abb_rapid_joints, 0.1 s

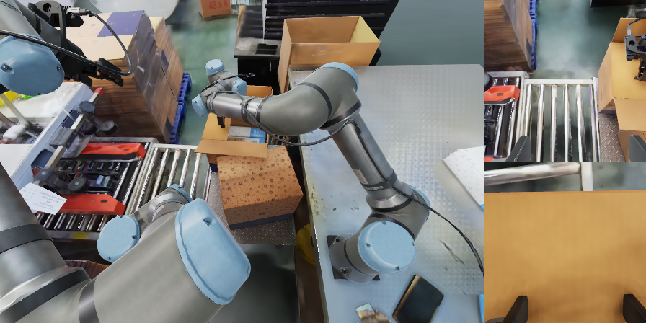R joints -43 -144 -60 -68 90 -38, 643 142 326, 1 0 -100, 100 -9 1, 86. L joints -46 -53 -110 -85 71 41, 372 404 760, 50 0 -87, -1 -100 -1, 87. Camera -106 -8 1102, 54 5 -84, 3 -100 -4
T_ROB_R: MoveAbsJ [-43.0,-143.9,-59.9,-67.7,89.8,-38.3], vmax, fine, tool0;
T_ROB_R: g_MoveTo 85.5;
T_ROB_L: MoveAbsJ [-45.6,-52.6,-110.1,-85.4,71.2,41.1], vmax, fine, tool0;
T_ROB_L: g_MoveTo 86.8;

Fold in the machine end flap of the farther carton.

T_ROB_R: MoveAbsJ [-43.1,-144.0,-60.0,-67.6,89.9,-38.3], vmax, fine, tool0;
T_ROB_R: g_MoveTo 86.0;
T_ROB_L: g_MoveTo 87.3;
